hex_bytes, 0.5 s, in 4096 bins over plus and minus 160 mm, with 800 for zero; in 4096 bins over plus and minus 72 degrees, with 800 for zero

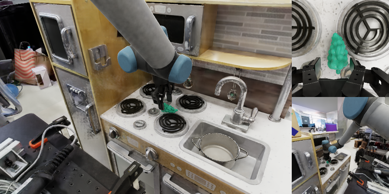R 55 462 653, 11 99 1, -59 7 -81, 53. Camera 507, -3 55 83, 100 5 0

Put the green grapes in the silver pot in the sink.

7FF7FD83A7E87F77F55EC
